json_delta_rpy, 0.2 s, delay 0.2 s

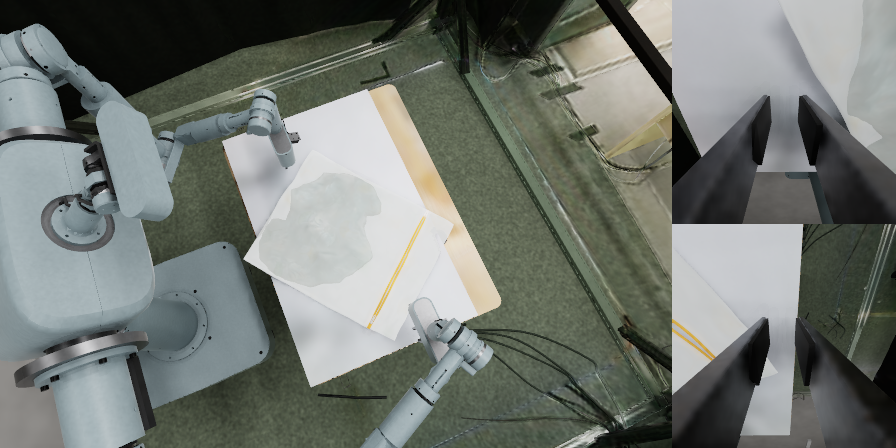R 558 -357 56, 2 0 -100, 0 -100 0, 25. L 406 258 60, 2 -1 -100, 0 -100 1, 27. Camera 348 -292 1168, 10 26 -96, 92 -39 -1

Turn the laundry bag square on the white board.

{"right": {"position": {"x": 0.3, "y": -1.5, "z": 0.3}, "grip": 0.27}, "left": {"rotation": {"roll": -0.2, "pitch": 0.1, "yaw": 0.0}, "grip": 0.27}}
